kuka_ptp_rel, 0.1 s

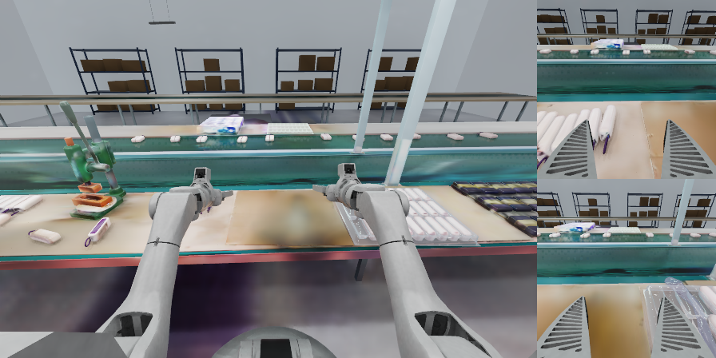R joints -67 0 1 -103 0 -54 1, 519 -231 138, 91 1 -41, 1 -100 -1, 119. L joints 67 -1 -1 -101 1 55 -1, 516 230 117, 89 0 -45, 0 -100 1, 119. Base. Camera -242 23 571, 89 -1 -46, -1 -100 0

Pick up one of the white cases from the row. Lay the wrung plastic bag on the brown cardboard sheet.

SET_base({forward 4.5, left 0.4, turn_left 0.00})
